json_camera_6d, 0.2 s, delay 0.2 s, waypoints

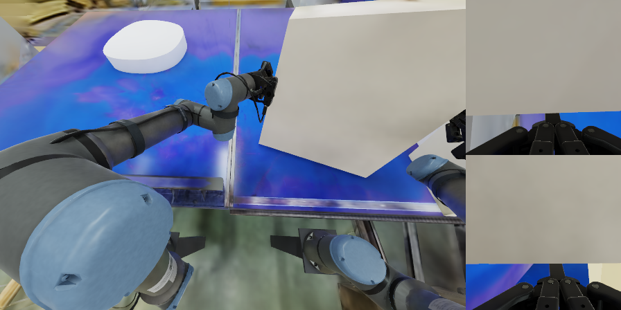R 661 -135 449, 0 -74 67, -6 -67 -74, 0. L 156 -302 578, 66 -46 59, -9 73 67, 0. Camera 749, -3 -47 -88
{"right": {"position": [0.661, -0.135, 0.449], "rotation": [-0.998, 0.039, 0.041, -0.056, -0.672, -0.738], "gripper": 0.000}, "left": {"position": [0.156, -0.302, 0.578], "rotation": [0.748, 0.498, -0.440, -0.092, 0.734, 0.673], "gripper": 0.000}}

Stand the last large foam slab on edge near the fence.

{"right": {"position": [0.681, -0.129, 0.440], "rotation": [-0.998, 0.029, 0.047, -0.054, -0.677, -0.734], "gripper": 0.000}, "left": {"position": [0.186, -0.305, 0.573], "rotation": [0.723, 0.525, -0.448, -0.103, 0.724, 0.683], "gripper": 0.000}}
